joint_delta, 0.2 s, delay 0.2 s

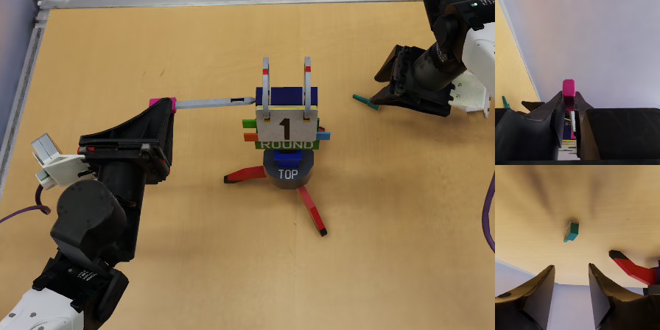R joints 12 141 129 -64 -14 115, 515 -113 61, 14 29 -95, -97 21 -8, 39. L joints -21 66 26 38 -21 -91, 370 194 242, 100 0 -2, 2 2 100, 12. Camera 2 -2 854, 43 12 -90, 6 -99 -10

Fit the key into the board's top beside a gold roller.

R500500500500500500501 L509499500500520495488
